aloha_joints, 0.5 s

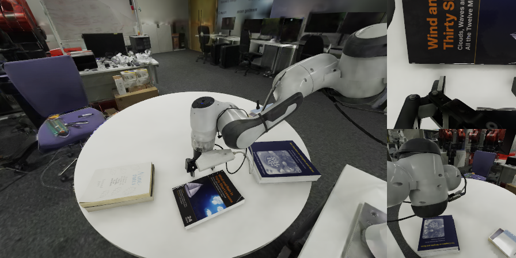R joints -48 79 69 -113 -89 114 80, 545 172 5, 0 0 -100, 30 95 0, 87. Camera 228 464 562, 63 -50 -60, -64 -77 -3
[-0.835, 1.385, 1.204, -1.972, -1.549, 1.990, 1.398, 0.99]

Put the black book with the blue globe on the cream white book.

[-0.875, 1.369, 1.207, -2.076, -1.582, 1.990, 1.542, 1.00]
